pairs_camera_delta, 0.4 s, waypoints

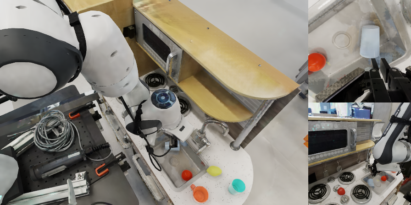R 83 151 868, 15 48 86, -4 -87 49, 12. Camera 912, 0 -59 -81

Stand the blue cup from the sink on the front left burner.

position x=+9 y=+23 z=+26 rotation rx=+3.0 ry=-2.6 rz=+2.6 grip=+48
